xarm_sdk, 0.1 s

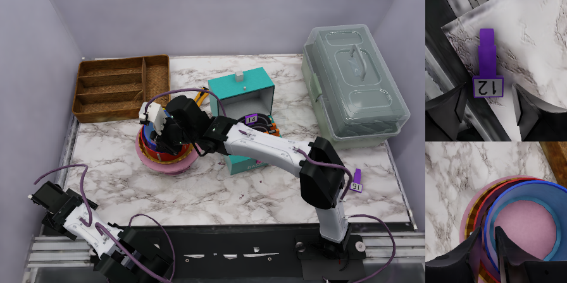R 263 197 183, 20 82 -53, 97 -23 2, 16. L 90 454 21, 23 45 -86, 89 -45 0, 55. Camera -156 38 956, 48 0 -88, -1 -100 -1
right.set_servo_cartesian([262.5, 196.7, 183.3, 178.0, -58.0, 78.4])
right.set_gripper_position(165)
left.set_servo_cartesian([90.3, 454.5, 21.0, 179.8, -30.7, 63.3])
left.set_gripper_position(573)

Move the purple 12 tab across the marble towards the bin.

right.set_gripper_position(170)
left.set_servo_cartesian([89.9, 455.1, 18.3, 179.6, -31.5, 63.8])
left.set_gripper_position(584)
